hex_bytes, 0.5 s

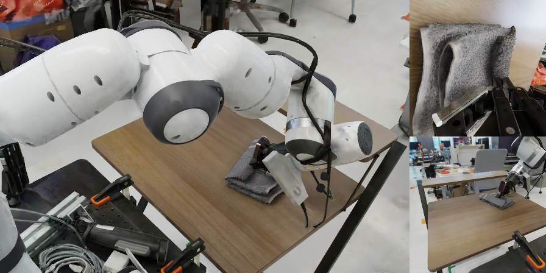R 133 852 961, -58 65 50, -60 -75 27, 9. Camera 895, 0 62 78, 100 0 0

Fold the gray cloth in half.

8098037FD7F3800809FFE
